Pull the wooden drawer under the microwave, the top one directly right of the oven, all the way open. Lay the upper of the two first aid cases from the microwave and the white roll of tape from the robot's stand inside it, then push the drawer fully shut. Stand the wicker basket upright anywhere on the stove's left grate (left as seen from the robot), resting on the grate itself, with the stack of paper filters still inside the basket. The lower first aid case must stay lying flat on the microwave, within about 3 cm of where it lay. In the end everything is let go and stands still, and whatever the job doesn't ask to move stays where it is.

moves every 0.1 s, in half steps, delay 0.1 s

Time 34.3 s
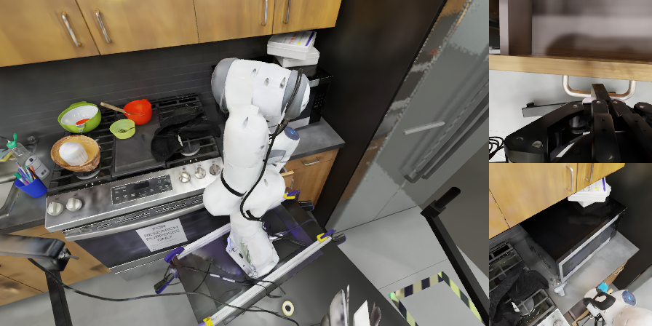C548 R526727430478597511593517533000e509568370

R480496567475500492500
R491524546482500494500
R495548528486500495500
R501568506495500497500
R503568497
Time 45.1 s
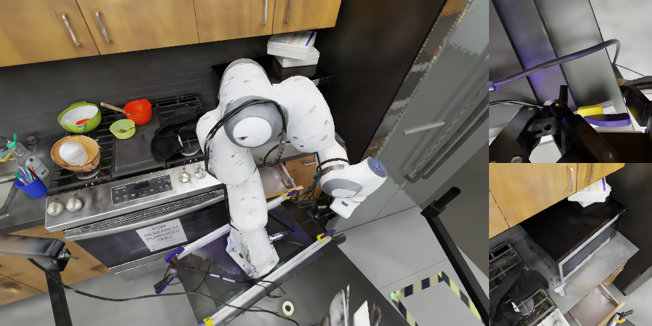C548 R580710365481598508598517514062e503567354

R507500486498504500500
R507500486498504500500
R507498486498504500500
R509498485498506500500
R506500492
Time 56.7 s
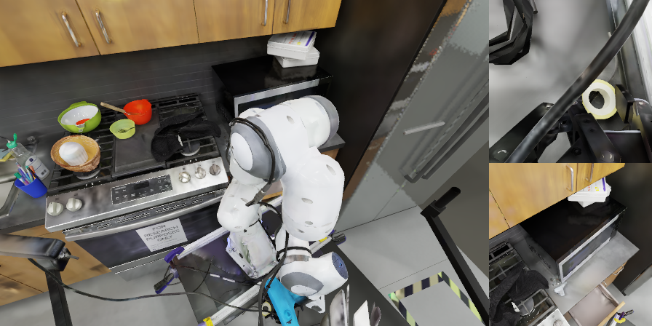C548 R519733291448584486460490591039e520571335

R545444523498504499490
R544448526495506497490
R544458526490508494490
R547458529488510493490
R545460532487512491490
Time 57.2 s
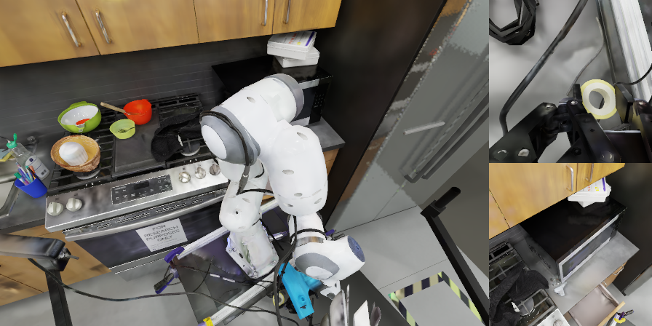C548 R529722296450585485463495593039e507568342

R545460532487514491490
R545460532487512491490
R547458531488512493490
R547458529487512491490
R547458529485512491490
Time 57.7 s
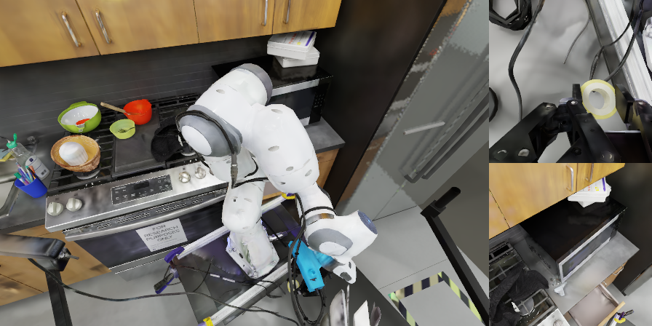C548 R543711304457588479475510596039e494567348

R525476518493508496490
R506492507
R499504496
hold
hold
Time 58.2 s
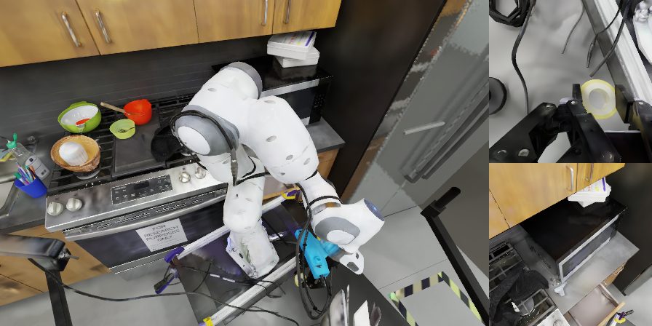C548 R547707307458588477480515597039e491568350

hold
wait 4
R503500505e500500500
R513502517499504496490e502500500
R526506537500508492490e503500497
R536508559501512489490e507500496
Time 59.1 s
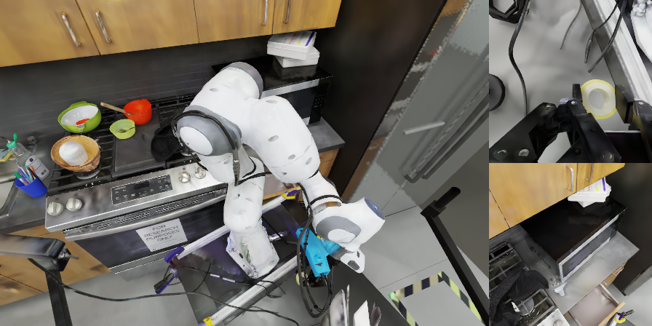C548 R549707309459589478482516597039e491567349

R543512578503516487490e511500493
R547512595503520487490e513498493
R549512609502524485490e517498494
R547512626504528484490e517498494
R542510638507530486490e517498496
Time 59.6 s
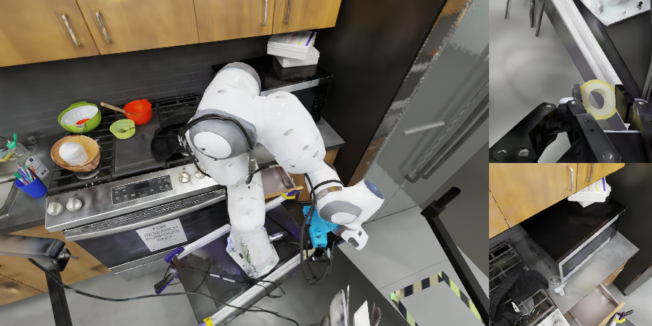C548 R561710332468594486501515599039e494567348

R532510649509534487490e520498497
R523508655510536489490e520498499
R510504660509538494490e521498501
R494502663509542496490e521498503
R484500661510542498490e518498506
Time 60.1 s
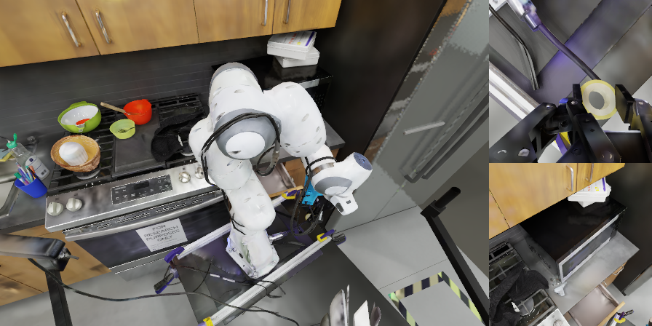C548 R567711372475597503534506594039e499567347

R469500654509542502490e518500508
R457500645508542506490e519498510
R448500637506542507490e518500512
R441498625504542509490e513500511
R432498612503540512490e511500512
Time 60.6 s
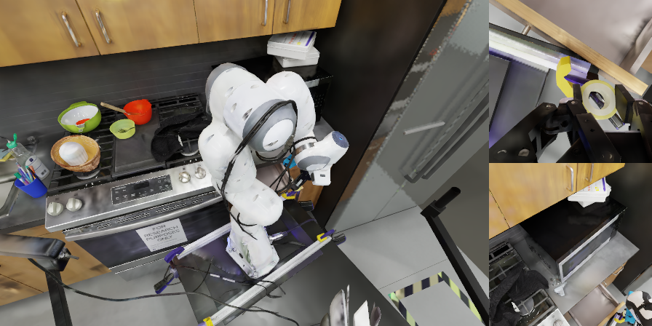C548 R559711406476596517565503576039e503567349

R430498598503538512490e507500513
R433498585501536512490e505500511
R434500571501532510490e505500511
R438500555499526511490e504500509
R445500543498524509490e502500508
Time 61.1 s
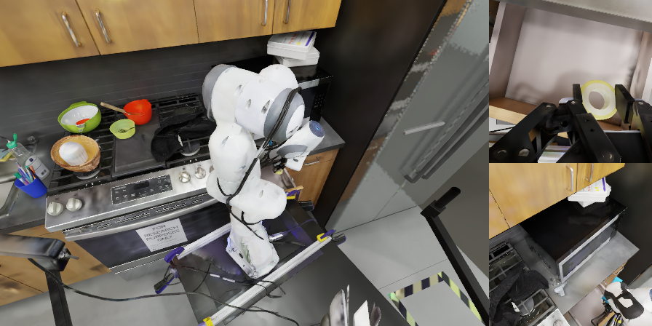C548 R542711431473593527586510550039e505567352

R457500532498520509490e500500506
R469502523499514504490e500500506
R482502511499508502490e501500504
R495500503e500500500
hold
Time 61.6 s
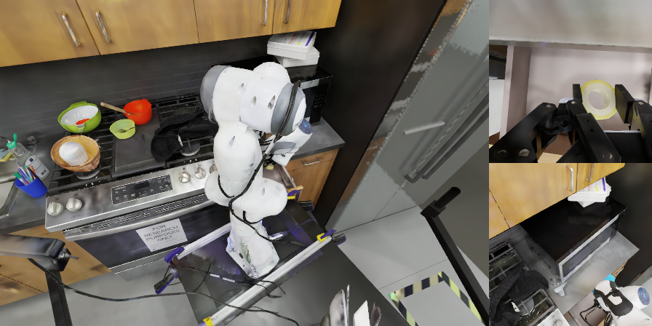C548 R531711439472592529592516537039e505567355

hold
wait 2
R495526505509500502490
R489552515517500504490
R490574519522502505490
R492570527521502503490
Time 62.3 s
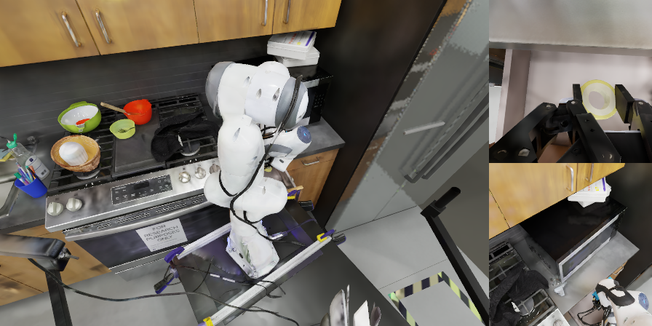C548 R530717440470589536591515537039e507568362

R493562529524502504490
R489562523522502505490
R490564525519500503490
R490562527517500504490
R485560531513502503490
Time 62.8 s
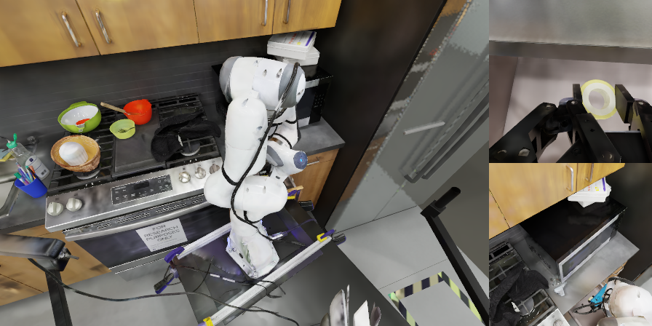C548 R527734445467580551591512539039e512575388

R482560534509502502490
R488536526
R489528523
R489524523
R484534527
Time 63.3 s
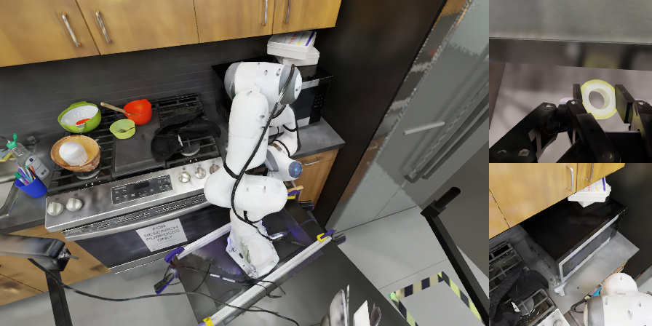C548 R524745451467576555591511539039e514584403

R489526515
R496514516
R497510513
R491516515
R491518513
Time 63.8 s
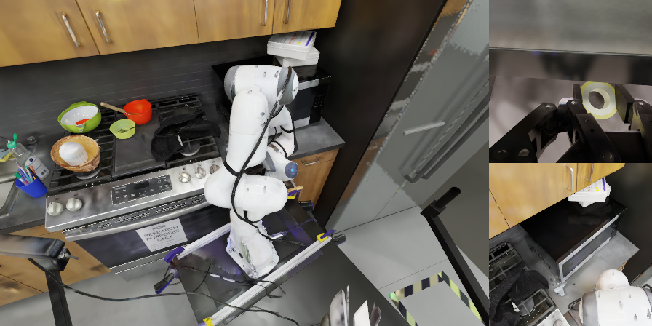C548 R521750455467576555591511539039e513588408

R493512512
R494510510
R494512510
R494512510
R498508507
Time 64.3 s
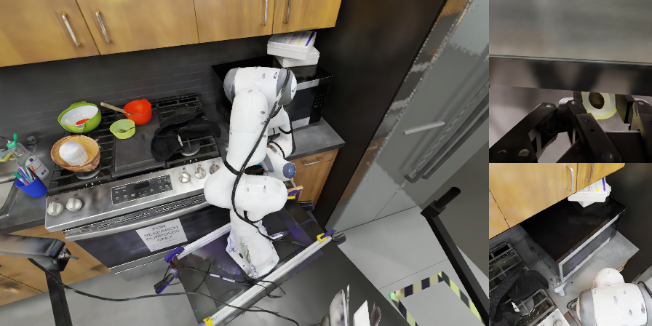C548 R520753457467577555591511539039e513591411

R499504502
hold
hold
R499500502502500500524
R499500502502500500524
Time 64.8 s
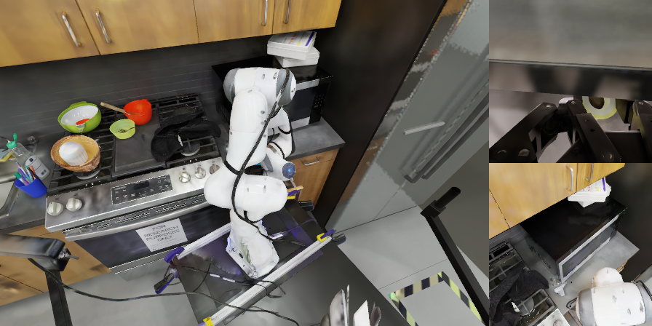C548 R520754458467576555591511539039e513591412

R498500500502500500524
R500500500500500500516
R514464476500500500507
R530432449
R540404432502500501511
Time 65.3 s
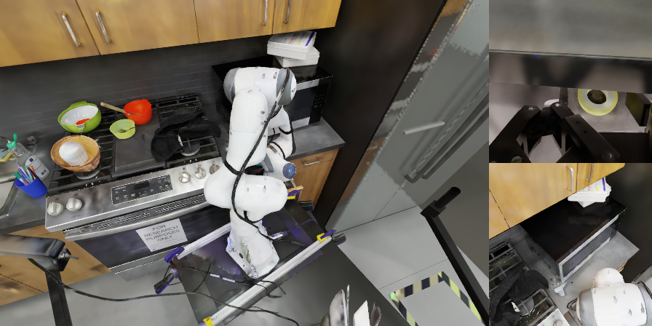C548 R521751455467577555591511539062e513589408

R537406435502500501511
R532418438498500500524
R532418440498500500516
R518448464500500500514
R506482484500500502505
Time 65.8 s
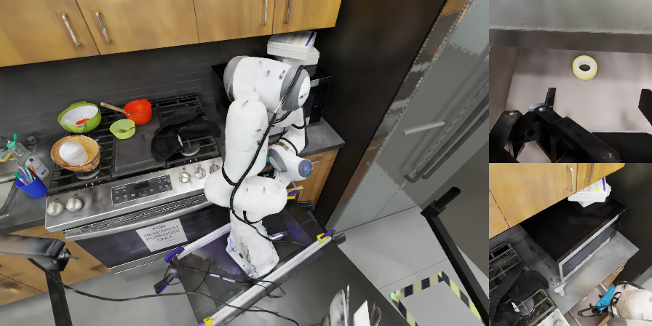C548 R531729440468576557592510539086e514573383

R494510500
R497506505
R503496503
hold
hold
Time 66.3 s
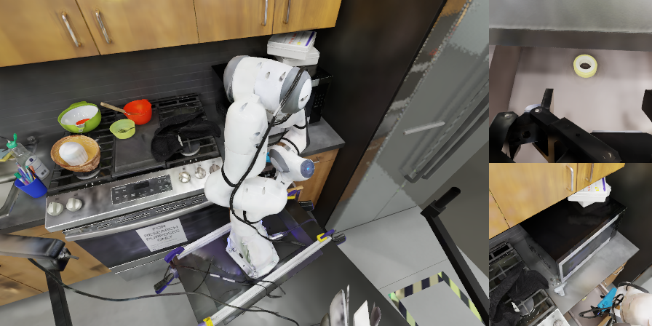C548 R531728439467576556591511539088e514572380

hold
hold
R503496505501498498500e500500498
R510486522509496494500e499498496
R520472545515492488500e498496490
R528456567523490484500e497496486
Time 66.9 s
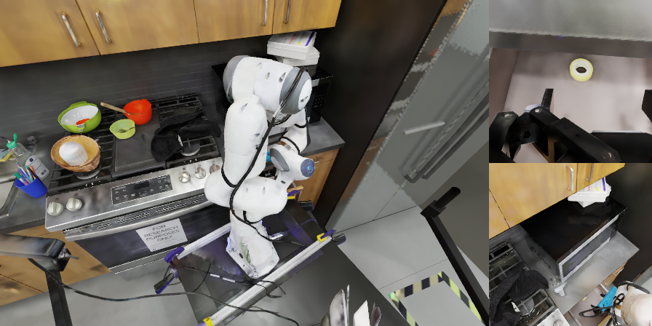C548 R532726442468575558591506541088e514571378

R534440584529486478500e496494483
R541424597536486472500e495494479
R547410602539486465500e494492475
R548394607541484460500e491492471
R551376609543484458500e488492470
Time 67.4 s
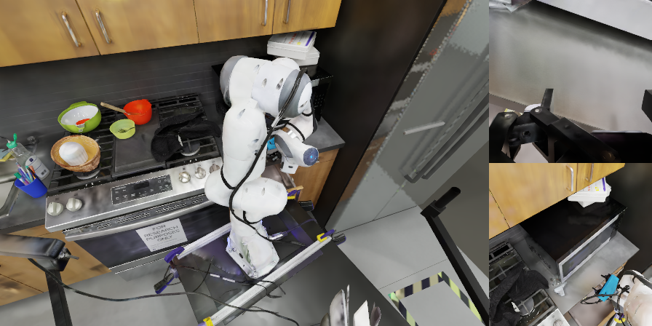C548 R543706465476561575581470550088e512569372

R550362605542486456500e486492470
R548352599543490452500e484494471
R542342592543490450500e480494472
R539340581541492450500e481496474
R536338569539494451500e481496476
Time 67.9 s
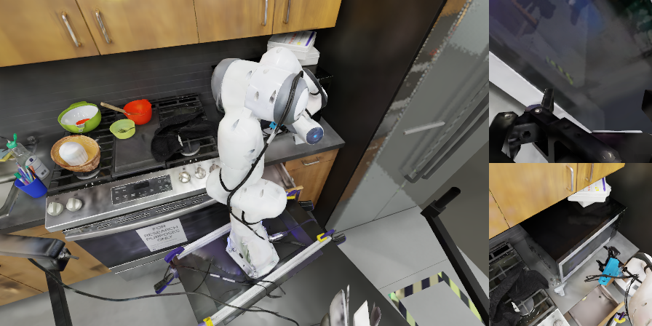C548 R554672490487538591555426539088e509568365

R528340559538498453500e481496476
R518350547534500456500e482498478
R514362538531500459500e483498482
R511382526526502464500e484500486
R507404519520502472500e487500489
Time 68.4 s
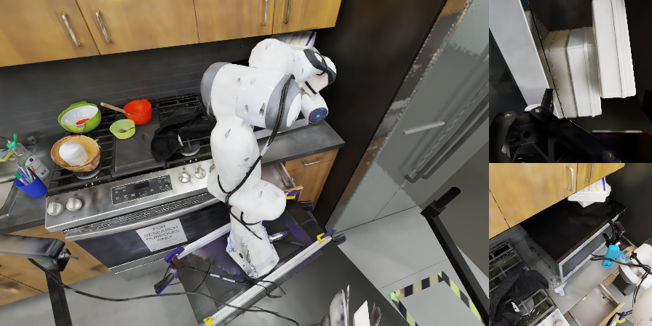C548 R561627504495509600513401509088e504567358

R503430512513502480500e492500492
R500460508508500490500e495500497
R501490504e499500502
hold
hold
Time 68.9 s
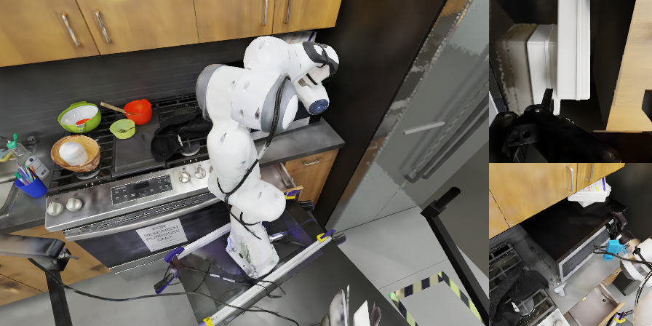C548 R562614506496501600501400501088e502567356

hold
hold
hold
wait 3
R499502527
R497506554
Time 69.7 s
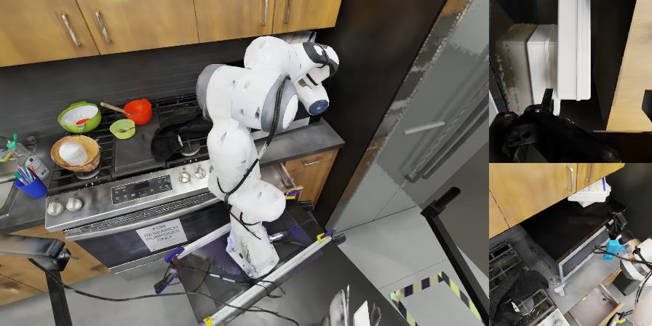C548 R562615507496500600501400500088e502567356

R498512573
R501512570
R502506564
R500506564
R499510568
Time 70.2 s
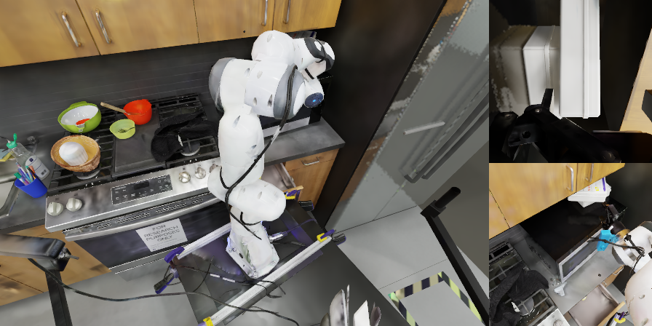C548 R561617523496500600501400500088e508568370

R501510568
R500506566
R498506566
R499504562
R499504552
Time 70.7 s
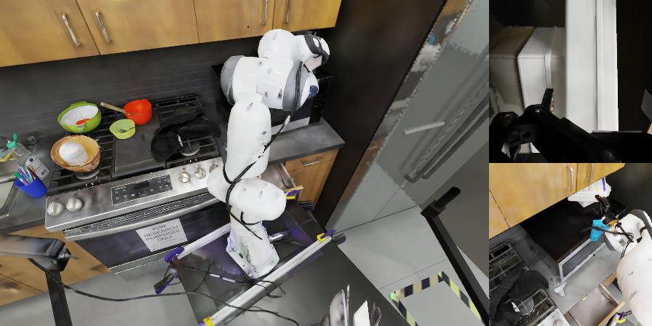C548 R560619540496500600501400500088e514572382

R500500541
R499498521
R501500518
R501500518
R500500523
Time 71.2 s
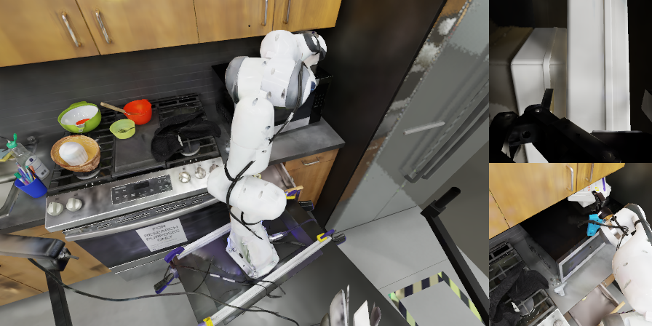C548 R560620547496500600501400500088e516575388

R499500521
R500498515
R500498515
R498502517
R500500515
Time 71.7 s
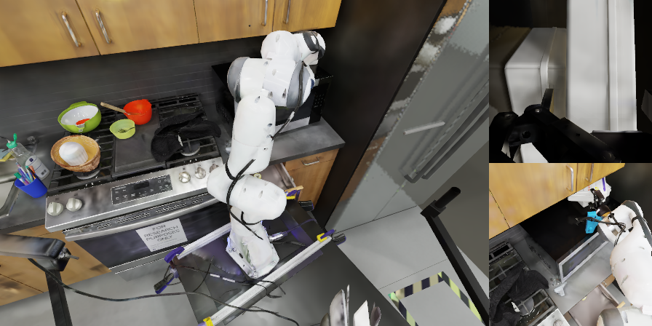C548 R560620552496500600500400500088e517577392

R500500508
hold
hold
hold
R498500500500500500460
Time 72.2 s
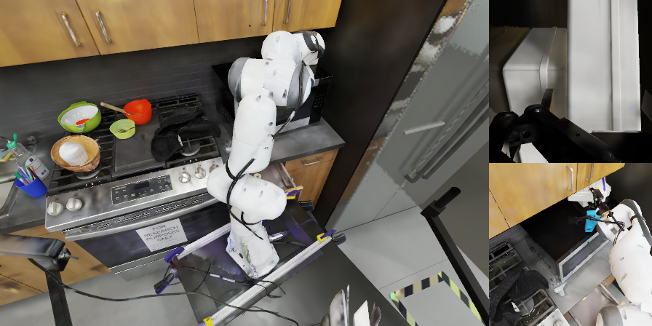C548 R560620554496500600501400500088e517578393

R498498500500500500460
R500498500500500500460
R502498500500500500460
R500500498500500498460
R500500500500500500460
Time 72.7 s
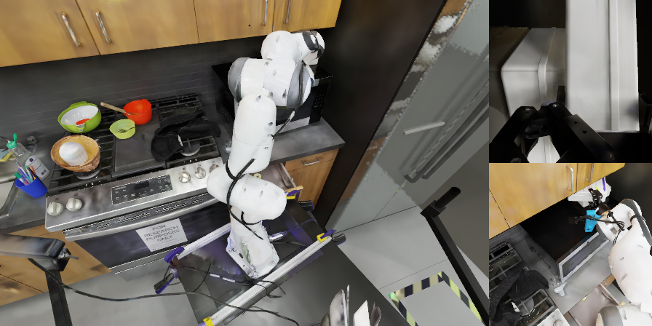C548 R560619554496500600501400500066e517578393

R497476482500500500460
R493452467
R494456469
R495470489
R500498506
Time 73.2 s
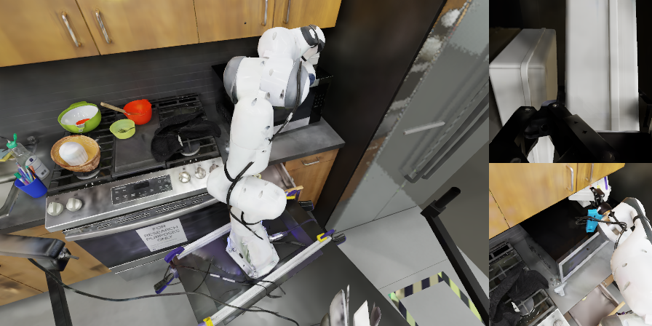C548 R559614549497501600501400501066e515575388

R500494506
R500476502
R500478500
R500492500
hold
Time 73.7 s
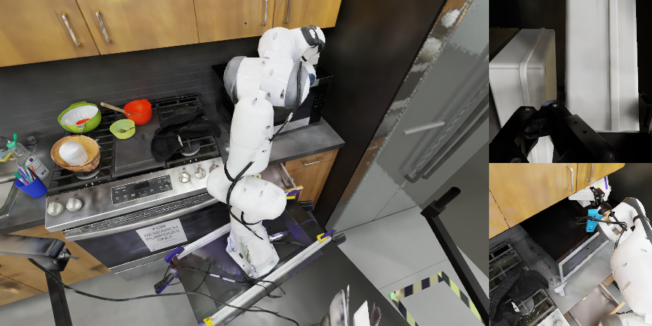C548 R559614549496501600500400501066e515575388

hold
hold
hold
hold
hold
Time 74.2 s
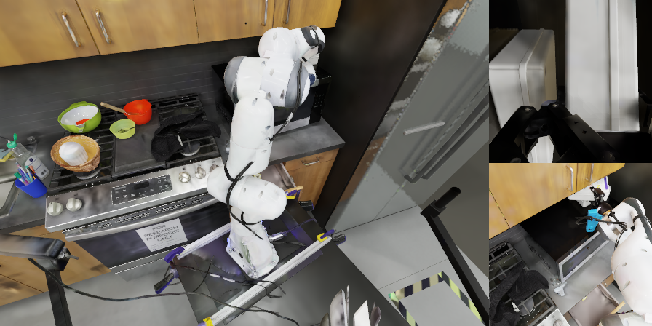C548 R559613549496500600501400500066e515575388

R509500494e501498496
R528502472501500496490e502492483
R554504439504500493490e501484465
R576506400506500492490e498478445
R582510369509498494490e494474429
R574516345509496494490e486474421
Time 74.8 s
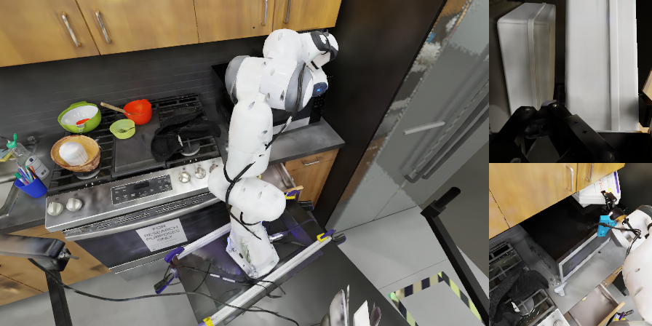C548 R572614535497497600496400497066e515572381

R560520325511496495490e477476417
R540524310512496497490e464478414
R512524307513494501490e456484416
R487524311516494504490e447490421
R467520323518494506490e441494432
